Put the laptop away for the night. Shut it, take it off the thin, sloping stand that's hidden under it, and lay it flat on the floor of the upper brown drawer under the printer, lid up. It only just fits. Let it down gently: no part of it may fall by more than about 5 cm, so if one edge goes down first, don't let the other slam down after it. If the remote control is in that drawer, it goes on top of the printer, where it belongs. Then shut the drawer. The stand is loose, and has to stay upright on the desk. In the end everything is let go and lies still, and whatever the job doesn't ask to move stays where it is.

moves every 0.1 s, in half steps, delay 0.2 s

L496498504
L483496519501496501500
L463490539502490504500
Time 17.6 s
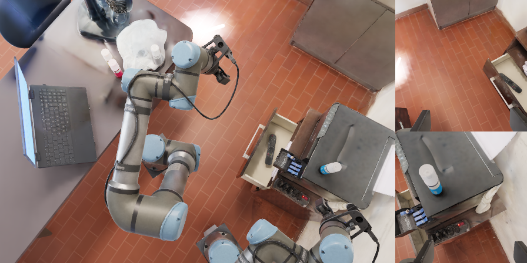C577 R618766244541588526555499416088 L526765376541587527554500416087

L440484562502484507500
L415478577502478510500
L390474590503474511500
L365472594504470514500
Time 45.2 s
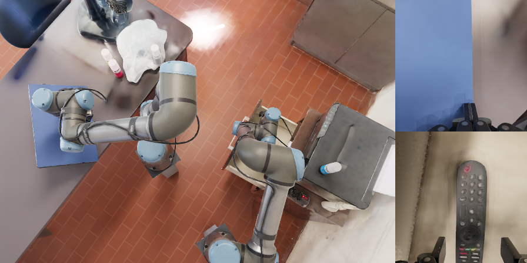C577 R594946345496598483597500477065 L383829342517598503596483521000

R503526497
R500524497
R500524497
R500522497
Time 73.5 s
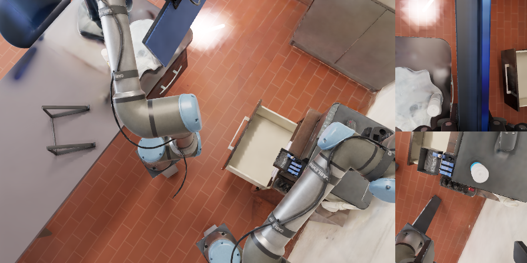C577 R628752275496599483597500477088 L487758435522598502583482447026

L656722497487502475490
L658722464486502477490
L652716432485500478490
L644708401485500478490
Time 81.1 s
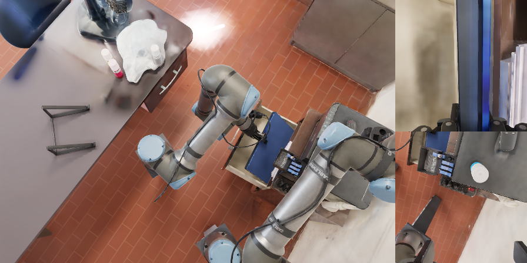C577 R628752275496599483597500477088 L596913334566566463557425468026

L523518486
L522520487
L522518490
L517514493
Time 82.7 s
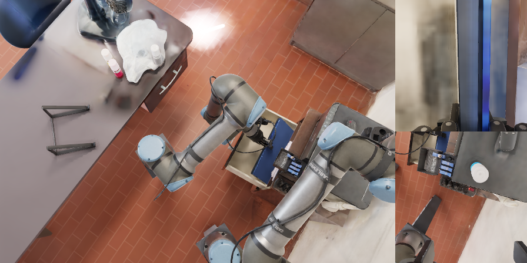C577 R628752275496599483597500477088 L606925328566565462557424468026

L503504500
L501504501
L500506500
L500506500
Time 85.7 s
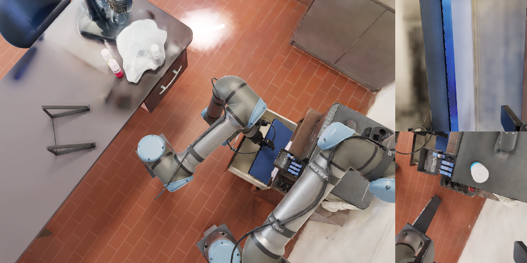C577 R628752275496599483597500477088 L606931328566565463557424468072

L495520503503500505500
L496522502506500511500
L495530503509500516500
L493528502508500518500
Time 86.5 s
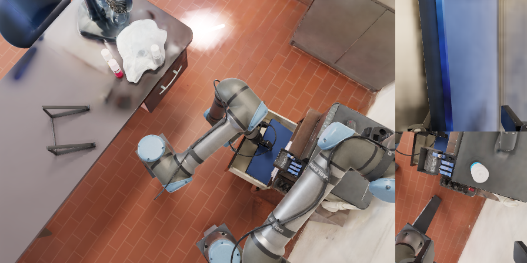C577 R628752275496599483597500477088 L604940330557576468566435462072

L500500500500500500500
L500500500
L500482497495500490500
hold
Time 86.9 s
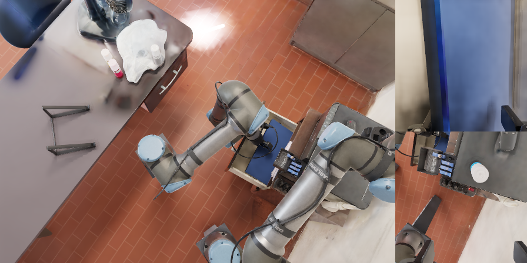C577 R628752275496599483597500477088 L603940330556577469567436462072

hold
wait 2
L500514500502500507500
L500526500506500514500
L499532499507500517500
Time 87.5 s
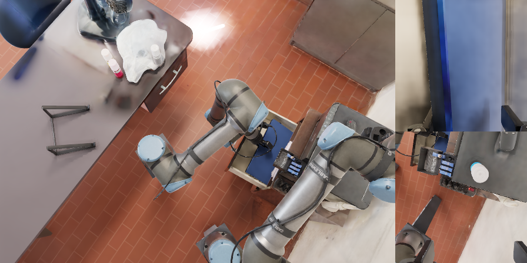C577 R628752275496599483597500477088 L603941330556577469567436461072

L496528499508500515500
L499524499506500511500
L499524501506500511500
L500522500505500510500
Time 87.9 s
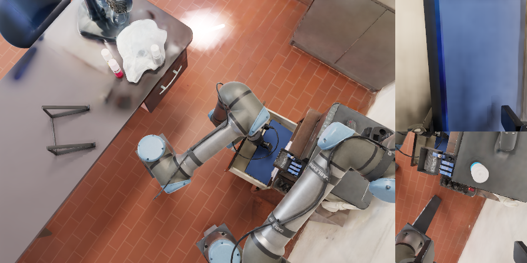C577 R628752275496599483597500477088 L603947330548584473573445459072

L497524500505500510500
L499516499505500507500
L499516499503500505500
L499514499503500505500
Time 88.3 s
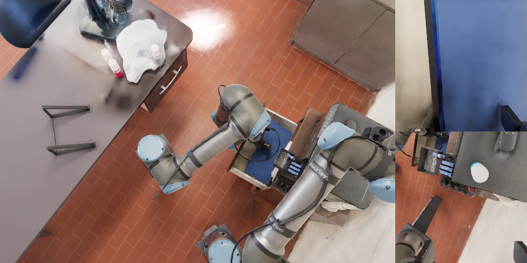C577 R628752275496599483597500477088 L602951330543587476576451457072

L500516500
L500514500503500505500
L500514500
L499514499502500507500
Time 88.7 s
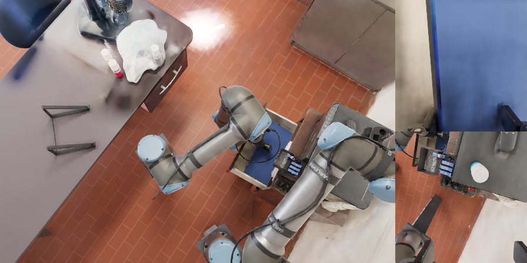C577 R628752275496599483597500477088 L602953331541589478577454456072

L499512499
L499512499
L500508497501500501500
L500508497
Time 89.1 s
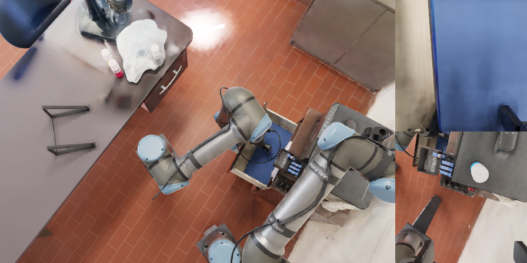C577 R628752275496599483597500477088 L602955331538590478578456456072

L499506499502500504500
L501506499
L499506499
L503504500
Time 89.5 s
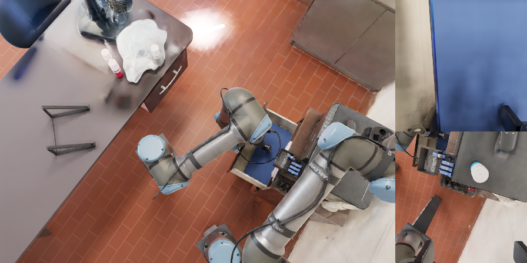C577 R628752275496599483597500477088 L601957331536591479579459455072

L501504499
L499504499502500504500
L494502500505500507500
L493500502505500510500
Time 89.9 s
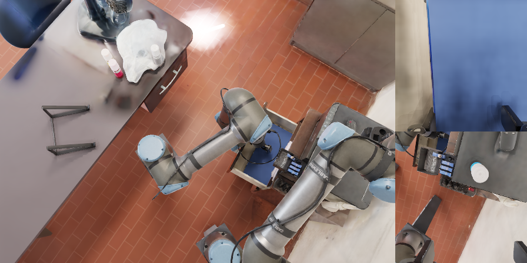C577 R628752275496599483597500477088 L602957331536591480579459455072

L499496501
L499498501502500504506
L499498501502500504506
L497498503503500505506
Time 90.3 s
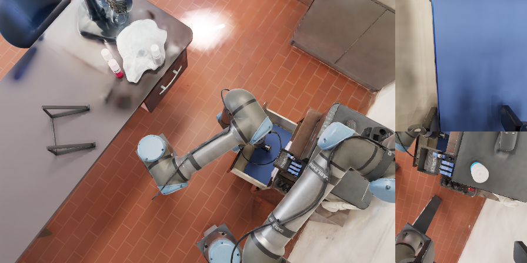C577 R628752275496599483597500477088 L601957331532593482581463454072

L497496503505500507500
L497496503505500507500
L497496503
hold
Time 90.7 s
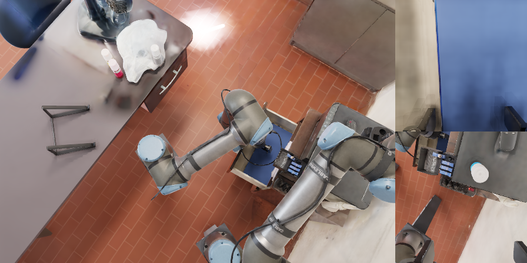C577 R628752275496599483597500477088 L600957332528595484582468453078

hold
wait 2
L499450501506500511500
L495404503513500522500
L492368506509500516468
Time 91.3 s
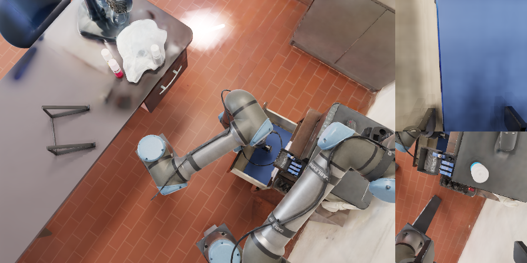C577 R628752275496599483597500477088 L599956332526595485583470453078

L489374506501500501468
L485378508494500489460
L482378511492500485460
L460386524489500482460
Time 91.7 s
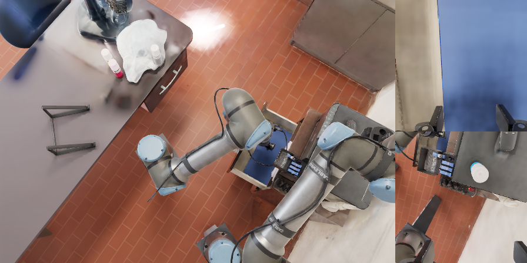C577 R628752275496599483597500477088 L597933333521597488584475452047

L440394535487500478463
L421410547487500475477
L414420552486498474492
L433446539490500481500
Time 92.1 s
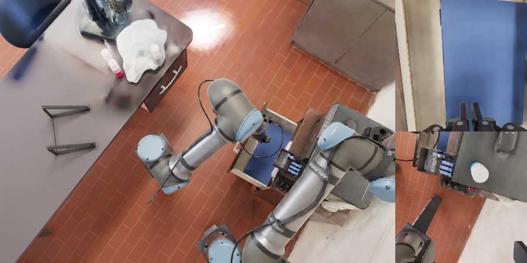C577 R628752275496599483597500477088 L588913338533592481580462454000

L458466527492500488500
L477482514495500493500
L475484516495498493500
L474484514497500495500
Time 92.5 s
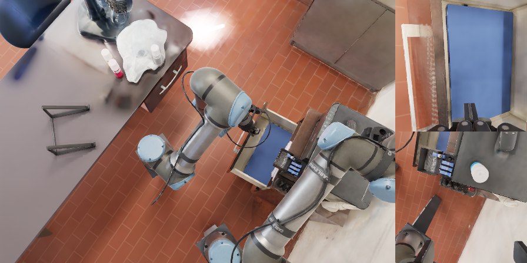C577 R628752275496599483597500477088 L578906344542587476576451457000

L475484516498500493500
L475482516495500493500
L477484514495500493500
L481500512495500493500
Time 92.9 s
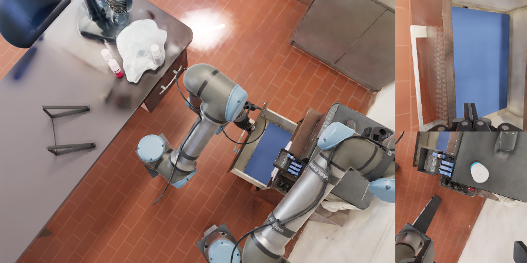C577 R628752275496599483597500477088 L574903346546585474574448458000

L485518508497500495500
L485530508495500493500
L485530505495500493500
L485530508495500493500
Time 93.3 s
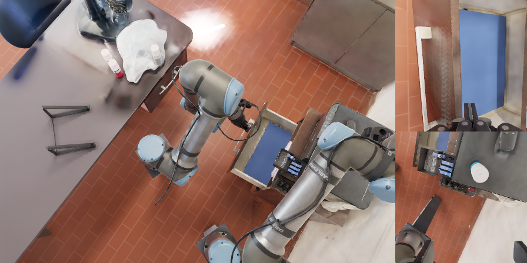C577 R628752275496599483597500477088 L571904348549583472572444459000

L486530506495500493500
L486530506495500493500
L490532505497500495500
L493534502498500496500
